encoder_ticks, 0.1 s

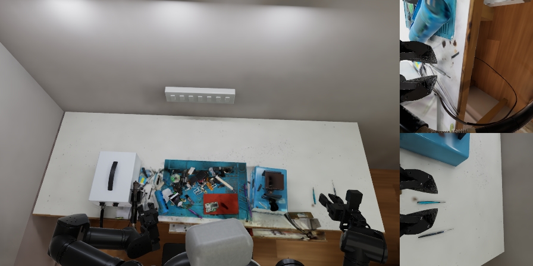R joints 24 -35 -45 -124 -33 70 26, 372 -529 137, 68 2 -74, 0 -100 -3, 31. L joints 115 111 50 -128 -92 31 -77, 313 329 14, 55 34 -76, -34 92 17, 23. Camera 65 32 1353, 45 3 -90, 5 -100 -1
2322,1645,1532,641,1672,2839,2344,31,3360,3307,2613,593,1000,2396,1176,23

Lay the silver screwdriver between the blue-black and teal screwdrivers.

2322,1645,1532,641,1672,2839,2344,32,3368,3304,2611,596,994,2412,1193,16
